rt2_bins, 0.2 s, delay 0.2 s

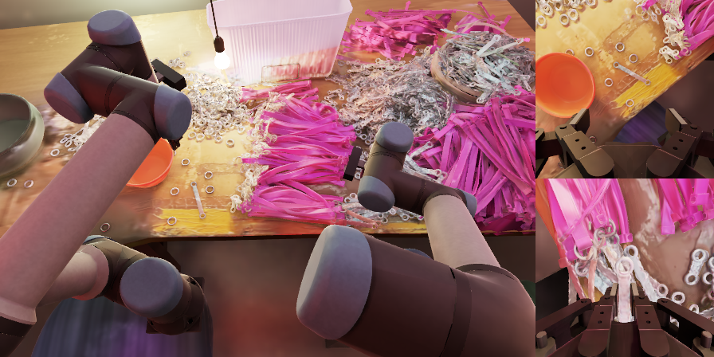R 268 -256 79, 0 1 -100, 91 -41 0, 13. L 331 272 315, -1 0 -100, -67 -74 1, 85. Camera -172 20 942, 51 0 -86, -3 -100 -2

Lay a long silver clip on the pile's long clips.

0 128 128 124 128 128 128 255 128 128 128 128 128 128 0
